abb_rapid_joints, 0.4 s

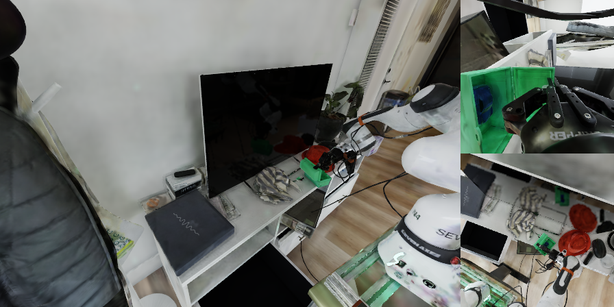R joints -70 70 33 -84 18 96 -46, 481 -195 625, 3 95 -32, 7 32 94, 5. Camera -28 632 1222, 75 -41 -52, -47 -88 2
MoveAbsJ [-69.6,69.6,33.2,-83.8,18.0,96.0,-46.4], vmax, fine, tool0;
g_MoveTo 4.6;

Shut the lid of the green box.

MoveAbsJ [-75.6,79.3,35.3,-78.1,25.2,90.8,-48.5], vmax, fine, tool0;
g_MoveTo 0.0;
